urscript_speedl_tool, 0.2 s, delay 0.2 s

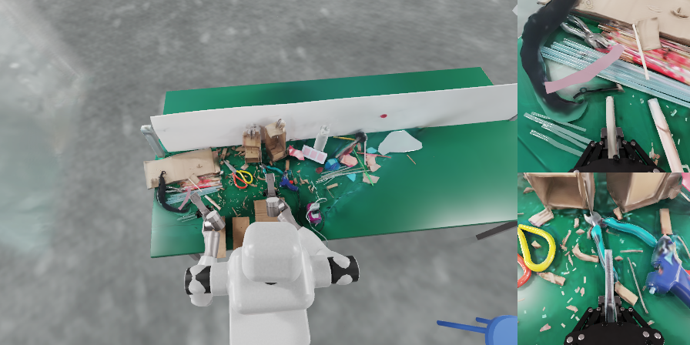R 48 1383 667, -5 71 70, 100 0 7, 13. L -346 1386 550, -46 70 55, 76 -1 65, 12. Camera 1399, -1 87 49, 100 1 0

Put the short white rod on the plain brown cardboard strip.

speedl(in_tool([0.011, 0.000, -0.011, 0.00, 0.00, 0.00]), a=5) # right
rq_move(255) # right
speedl(in_tool([0.014, 0.000, -0.013, 0.00, 0.00, 0.00]), a=5) # left
rq_move(255) # left
